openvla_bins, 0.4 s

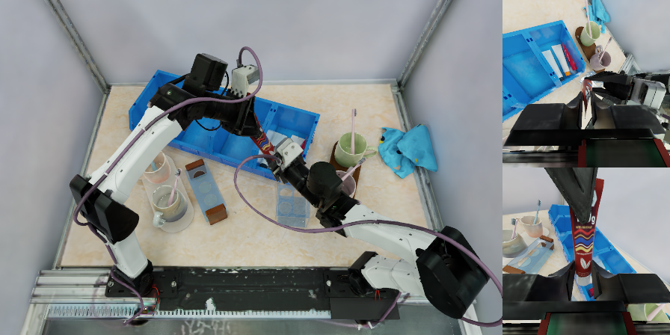R 53 -39 870, -64 -64 41, 73 -68 7, 32. L 10 -95 816, 77 7 63, 56 40 -73, 15. Camera 964, -3 -49 -87

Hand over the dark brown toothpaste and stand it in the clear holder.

128 128 128 128 128 128 63 128 128 128 128 128 128 0
